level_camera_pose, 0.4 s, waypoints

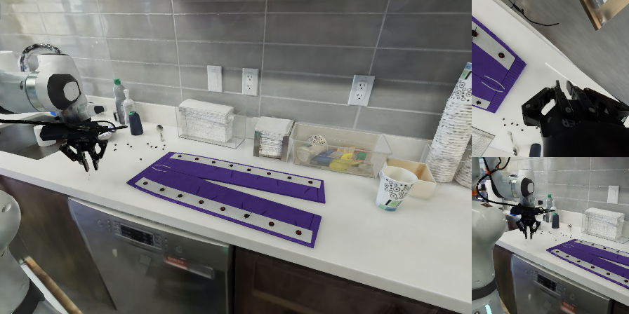R -474 421 682, 0 100 1, -97 0 -25, 24. Camera 481, 1 49 87, 100 -1 0
R382605421500600501403500475024

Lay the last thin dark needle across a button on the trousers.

R372612426501600500410500457024
